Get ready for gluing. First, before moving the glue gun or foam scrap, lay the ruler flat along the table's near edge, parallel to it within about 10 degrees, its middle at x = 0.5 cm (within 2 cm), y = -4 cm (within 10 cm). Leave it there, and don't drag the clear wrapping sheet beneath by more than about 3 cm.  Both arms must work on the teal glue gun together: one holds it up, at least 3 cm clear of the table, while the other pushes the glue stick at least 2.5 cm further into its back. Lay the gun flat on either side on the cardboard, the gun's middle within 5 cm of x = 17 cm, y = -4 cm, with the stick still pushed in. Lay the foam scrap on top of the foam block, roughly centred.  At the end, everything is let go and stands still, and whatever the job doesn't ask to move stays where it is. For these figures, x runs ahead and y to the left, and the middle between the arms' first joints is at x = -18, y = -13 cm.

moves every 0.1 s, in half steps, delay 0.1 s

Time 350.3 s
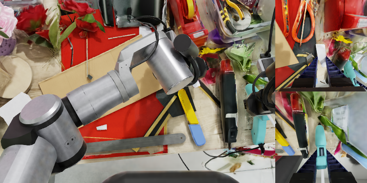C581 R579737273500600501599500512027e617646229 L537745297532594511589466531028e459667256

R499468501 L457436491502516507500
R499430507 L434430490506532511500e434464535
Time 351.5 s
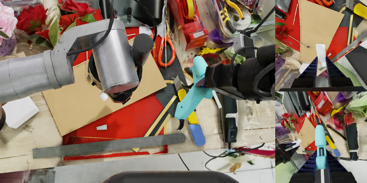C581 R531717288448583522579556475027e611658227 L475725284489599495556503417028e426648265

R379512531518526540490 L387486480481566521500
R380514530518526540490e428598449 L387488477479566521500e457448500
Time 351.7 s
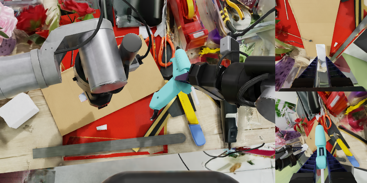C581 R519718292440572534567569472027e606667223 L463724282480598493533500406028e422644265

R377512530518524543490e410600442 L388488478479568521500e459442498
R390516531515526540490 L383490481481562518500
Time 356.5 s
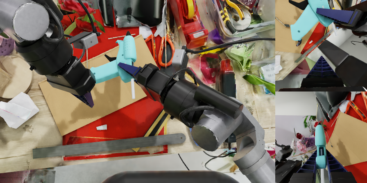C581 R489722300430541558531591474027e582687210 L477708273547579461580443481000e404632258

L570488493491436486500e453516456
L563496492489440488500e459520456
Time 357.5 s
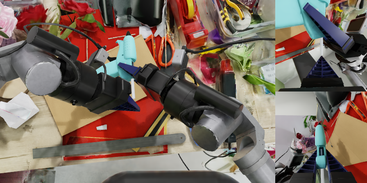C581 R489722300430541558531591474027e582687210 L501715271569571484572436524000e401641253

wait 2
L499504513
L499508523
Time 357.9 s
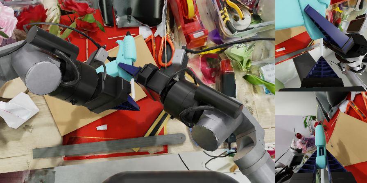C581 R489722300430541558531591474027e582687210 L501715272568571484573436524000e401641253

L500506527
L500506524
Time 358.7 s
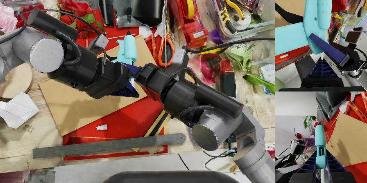C581 R489722300430541558531591474027e582687210 L500718281568571483573436524000e406644256

L498502517
L499500510
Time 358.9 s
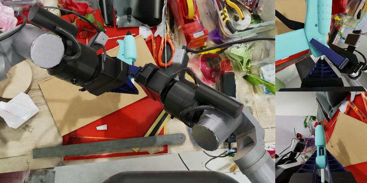C581 R489722300430541558531591474027e582687210 L500718283568571483573436524000e406645256

L500500506
L500500506
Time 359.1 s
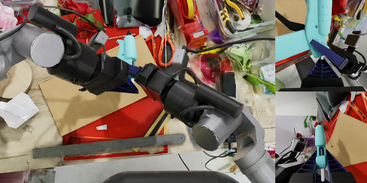C581 R489722300430541558531591474027e582687210 L500718283568571484573436524000e406645256

L500500506
L500500506
L500500506
hold
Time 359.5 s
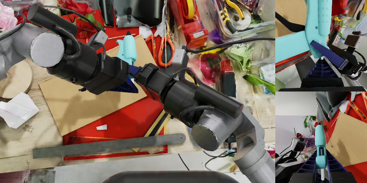C581 R489721300430541558531591474027e582687210 L500718283568571484573436524000e406645256

hold
hold
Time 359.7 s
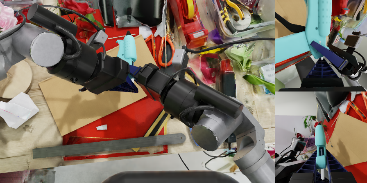C581 R489722300430541558531591474027e582687210 L500718284568571484573436524000e406644256

hold
L491488498
L484478494
R493510496498500496490 L458458490
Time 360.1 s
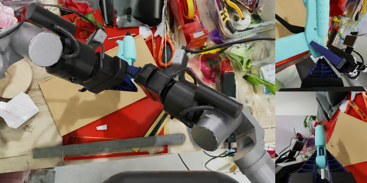C581 R489722300430541558531591474027e581687210 L498716284569571485572435524000e404643255

R485518492495500493490 L440442484
R471536482489500488490 L429440490
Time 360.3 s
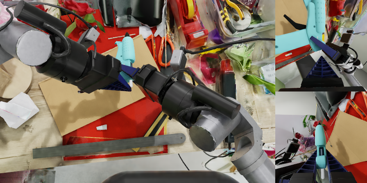C581 R487723299431544557534590472027e579688210 L492710283569571485572435524000e400639253

R462554474485502481490 L427444489
R465552477486502485490 L446462492
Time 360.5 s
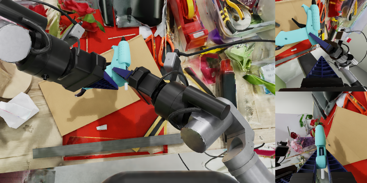C581 R482730296435553555541585466027e572691209 L483703283569571485572435524000e395634249

R475542483489500488490 L466478494
R490536491494500492490e497500516 L485492490
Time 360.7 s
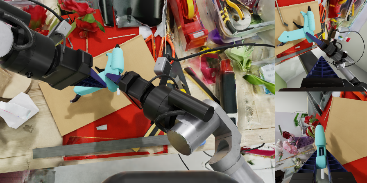C581 R480734294437557553544582464027e569691209 L481701283569571485572435524000e393632248

R493524499e512496519 L494500492
R503526503 L498502490
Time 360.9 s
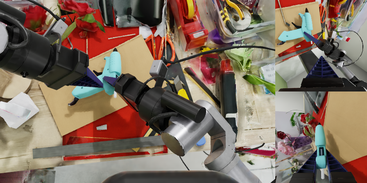C581 R479736294437557552544582463027e570691210 L480700283569571485572435524000e393632247

R503522503 L498502490
R503514503 L499502492e500510497
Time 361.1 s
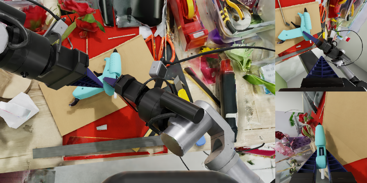C581 R479738294437557552544582463027e570691211 L480700283569571485572435524000e393632247

R503506503 L499502492e500510497
L501502493
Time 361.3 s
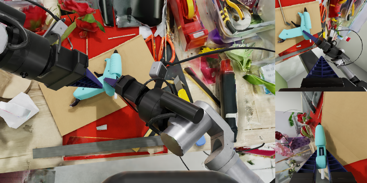C581 R479739294437557552544582463027e570691211 L480701283569571485572435524000e393633247

L501502496
L499502499
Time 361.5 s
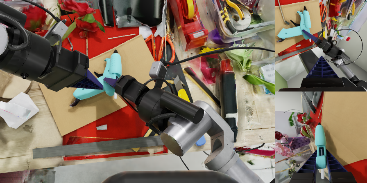C581 R479739294437557552544582463027e570691211 L480701282569571484572435524000e393633247

hold
hold
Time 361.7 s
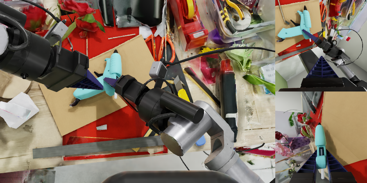C581 R479739294437557552544582463027e570691211 L480701282569571484572436524000e393633247

hold
hold
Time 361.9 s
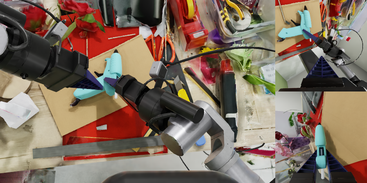C581 R479739294437557552544582463027e570691211 L480701282568571484573436524000e393633247

R500500500500500500521
R500500500500500500521
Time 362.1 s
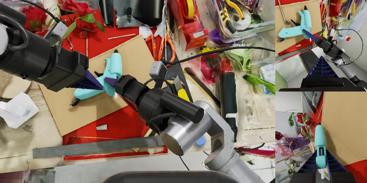C581 R479739294437557552544582463038e570691211 L480701282568571484573436524000e393633247

R500500500500500500515
hold
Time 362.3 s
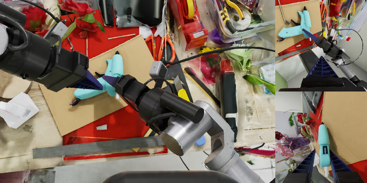C581 R479739294437557552544582463046e570691211 L480701282568571484573436524000e393633247

hold
hold
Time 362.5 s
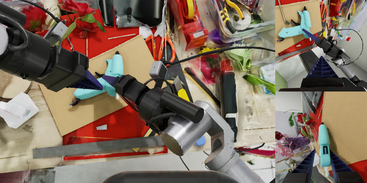C581 R479739294437557552544582463046e570691211 L480701282568571484573436524000e393633247

hold
R508504494
R518508486
R524512479
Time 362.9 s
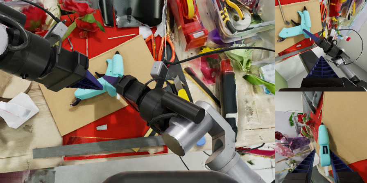C581 R482740293437557553544582464046e572690209 L480701282568571484573436524000e393633247

R525512474
R527510473
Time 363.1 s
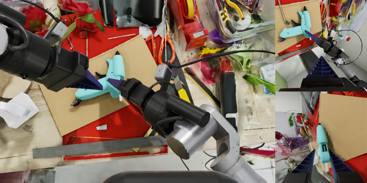C581 R485741291437557553544582464046e575690207 L480701282568571484573436524000e393633247

R528506471
R527500473e534488480
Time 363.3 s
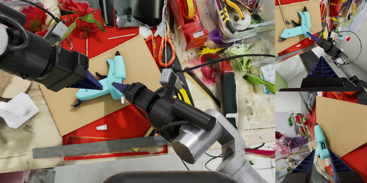C581 R487741289437557553544582463046e577689206 L480701282568571484573436524000e393633247

R525498472
R529480470
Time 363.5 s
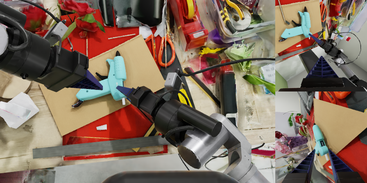C581 R491740285437557553544582464046e582688203 L480701282568571484573436524000e393633247

R532464467
R528436474
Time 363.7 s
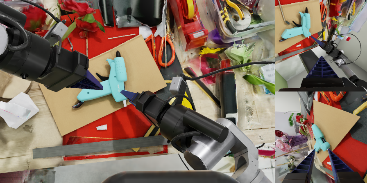C581 R493737283437557552544582464046e584686200 L480701282568571484573436524000e393633247

R523418480
R514432491
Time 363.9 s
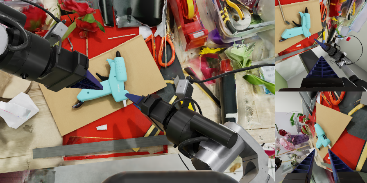C581 R496729281437558552544582463046e587685198 L480701282568571484573436524000e393633247

R507458495
R504482496
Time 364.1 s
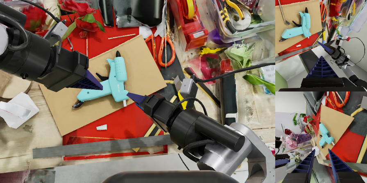C581 R496724280437557552544582463046e588684198 L480701282568571484573436524000e393633247

R504496498
R504502498
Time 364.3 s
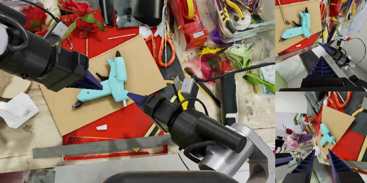C581 R496723280437557552544582464046e588684197 L480701282568571484573436524000e393633247

hold
hold
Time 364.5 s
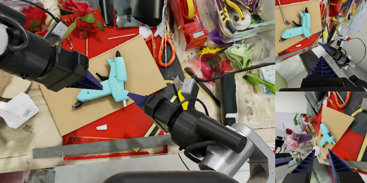C581 R497723280437557552544582464046e588684197 L480701282568571484573436524000e393633247

hold
hold
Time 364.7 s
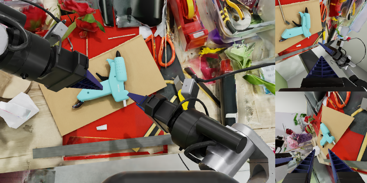C581 R497724280437557552544582463046e588684197 L480701282568571484573436524000e393633247

hold
hold
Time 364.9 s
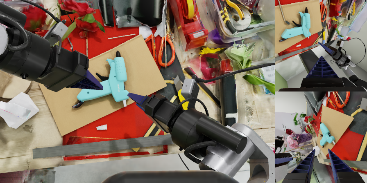C581 R497724280437557552544582463046e588684197 L480701282568571484573436524000e393633247

hold
hold
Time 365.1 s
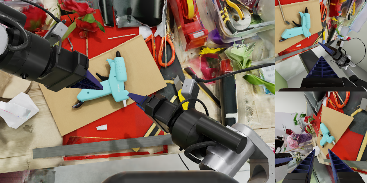C581 R497724280437557552544582463046e588684197 L480701282568571484573436524000e393633247

hold
hold
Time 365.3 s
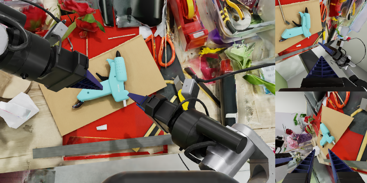C581 R497724280437557552544582463046e588684197 L480701282568571484573436524000e393633247

hold
hold
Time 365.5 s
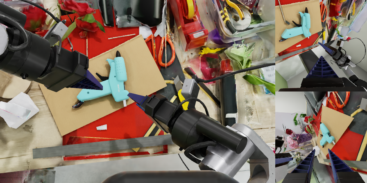C581 R497724280437557552544582463046e588684197 L480701282568571484573436524000e393633247

done
